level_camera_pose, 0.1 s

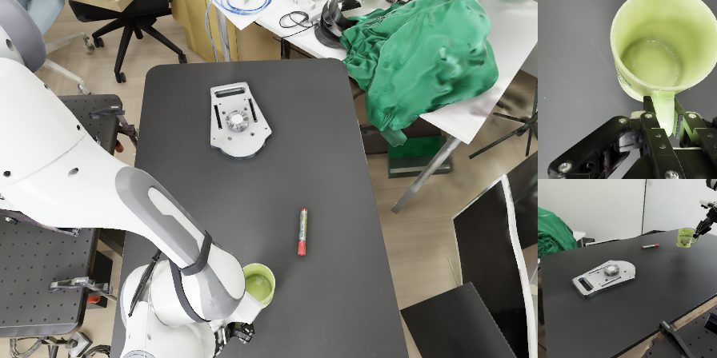R -60 824 110, 30 88 37, 79 -1 -61, 18. Camera 927, 0 89 46, 100 0 0
R485706278530588537579499439018

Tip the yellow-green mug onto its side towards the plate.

R485704283523593527581497441000
